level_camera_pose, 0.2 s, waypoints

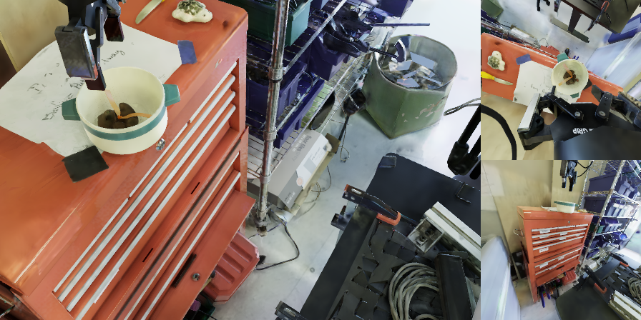R -170 419 466, 0 100 0, -9 0 -100, 83. Camera 544, 0 80 60, 100 0 0
R458605366500600500491500400083

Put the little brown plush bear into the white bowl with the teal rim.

R458605366500600500490500400083
